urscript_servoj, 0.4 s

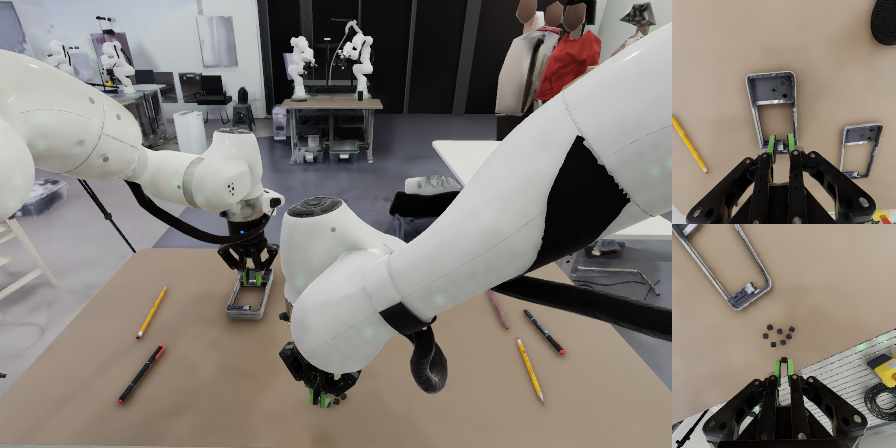R joints 21 7 33 -130 -6 136 85, 314 22 53, 1 0 -100, -43 -90 0, 9. L joints -11 22 -9 -102 6 125 -23, 617 196 68, 2 1 -100, 2 -100 -1, 18. Camera -104 -9 585, 89 1 -46, 1 -100 0
servoj([0.3678, 0.1151, 0.5764, -2.2614, -0.1090, 2.3745, 1.4885]) # right
rq_move(227) # right
servoj([-0.1934, 0.3850, -0.1502, -1.7800, 0.0979, 2.1881, -0.3956]) # left
rq_move(199) # left

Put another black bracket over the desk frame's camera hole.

servoj([0.3531, 0.1283, 0.5755, -2.2413, -0.1062, 2.3629, 1.4760]) # right
rq_move(255) # right
servoj([-0.1914, 0.3850, -0.1520, -1.7800, 0.0978, 2.1878, -0.3952]) # left
rq_move(197) # left
